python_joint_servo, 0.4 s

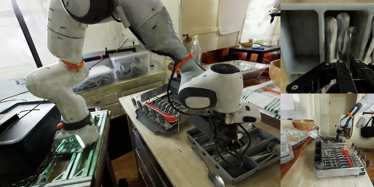R joints -27 32 8 -117 7 160 -41, 607 -198 49, 20 5 -98, -23 97 0, 7. Camera 283 -563 507, 4 90 -43, 99 -10 -11
arm.servo_j([-0.476, 0.561, 0.142, -2.042, 0.127, 2.788, -0.719])
arm.gripper.move(0.007)

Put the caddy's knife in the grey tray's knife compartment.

arm.servo_j([-0.475, 0.554, 0.141, -2.046, 0.127, 2.783, -0.716])
arm.gripper.move(0.000)
